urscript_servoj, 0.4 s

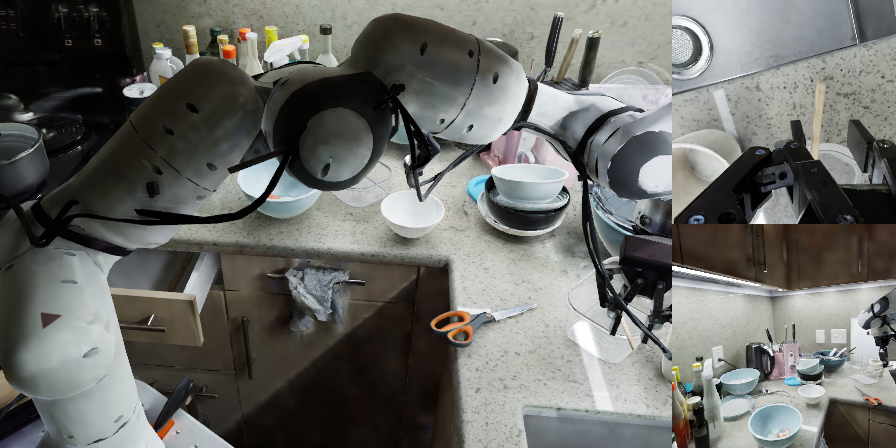R joints -29 50 -19 -66 7 108 -58, 537 -501 116, -18 -4 -98, -27 96 1, 34. Camera -208 -515 766, 65 47 -60, 58 -81 0
servoj([-0.5031, 0.8650, -0.3244, -1.1499, 0.1262, 1.8918, -1.0208])
rq_move(152)

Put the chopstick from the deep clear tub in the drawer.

servoj([-0.5105, 0.8848, -0.3172, -1.1668, 0.1276, 1.9430, -1.0373])
rq_move(153)
